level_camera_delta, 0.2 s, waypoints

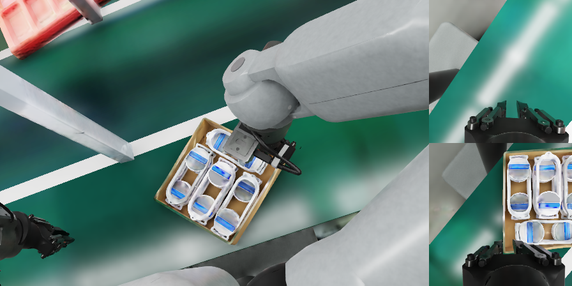R -60 742 178, -4 100 -7, -85 0 53, 20. L -514 760 31, -1 100 1, -78 -1 62, 20. Camera 865, -22 93 28, 97 23 0

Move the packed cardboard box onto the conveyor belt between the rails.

R498507494500500500501 L500500500500500500499
